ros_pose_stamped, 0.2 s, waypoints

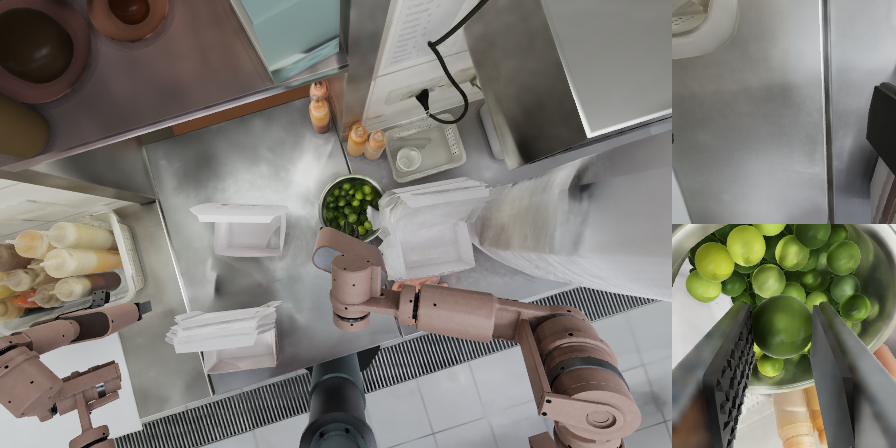R 506 -128 173, 41 -11 -90, 56 81 15, 22. L 422 419 179, -1 1 -100, -1 -100 -1, 82. Camera 493 -89 997, 4 -1 -100, -19 -98 0
right_pose: {position: {x: 0.5059, y: -0.1277, z: 0.1725}, orientation: {x: 0.304, y: 0.927, z: 0.012, w: 0.218}}
right_gripper: {position: 0.0223}
left_pose: {position: {x: 0.4215, y: 0.4189, z: 0.1789}, orientation: {x: -1.000, y: 0.003, z: 0.005, w: 0.006}}
left_gripper: {position: 0.0816}

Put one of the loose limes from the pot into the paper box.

right_pose: {position: {x: 0.5159, y: -0.0554, z: 0.1489}, orientation: {x: 0.262, y: 0.943, z: 0.073, w: 0.192}}
right_gripper: {position: 0.0095}
